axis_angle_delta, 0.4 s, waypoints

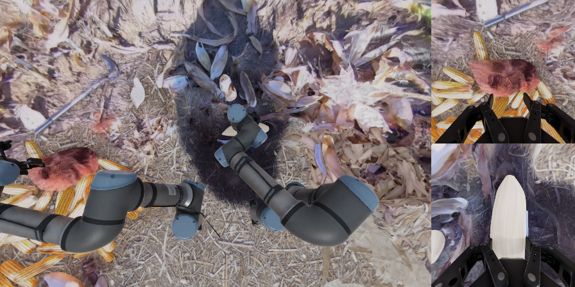R 460 -114 97, 0 -23 -97, -100 -1 0, 73. L 317 860 224, 0 0 -100, 34 -94 0, 74. Camera 214 93 1144, 17 -6 -98, -8 -100 4

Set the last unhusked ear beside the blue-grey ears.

right position: 1.0 -0.7 6.1; rotation: 0.26 0.02 0.97 1.0; gripper: 3.3
left position: 0.0 0.0 0.0; rotation: 0.88 -0.48 -0.07 0.1; gripper: 7.4
